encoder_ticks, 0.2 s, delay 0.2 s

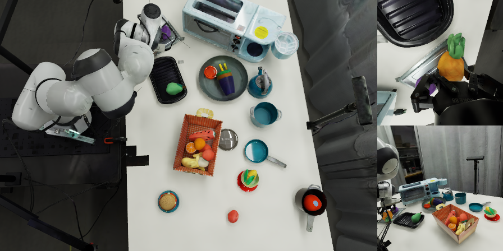R joints -21 53 61 -128 -53 142 -10, 340 399 46, -19 18 -96, -98 5 20, 74. Camera 518 -342 1285, 1 23 -97, 100 -4 0
1805,2649,2738,597,1449,3667,1930,74

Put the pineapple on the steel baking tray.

1805,2649,2738,597,1449,3667,1930,87
